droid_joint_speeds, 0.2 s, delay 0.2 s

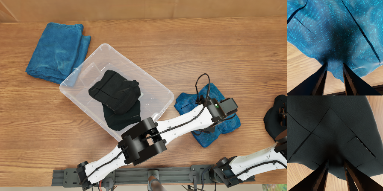R joints -55 112 75 -51 0 41, 207 -549 36, 3 -3 -100, -99 11 -3, 31. L joints -67 137 117 -66 0 -53, 191 -192 36, 2 -5 -100, -25 -97 4, 33. Camera 30 35 898, 33 -1 -94, -3 -100 0

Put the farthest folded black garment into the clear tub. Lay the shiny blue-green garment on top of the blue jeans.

[0.00, 0.00, 0.01, -0.01, 0.00, 0.00, 0.88, 0.00, 0.02, 0.04, -0.03, -0.02, 0.00, 0.87]
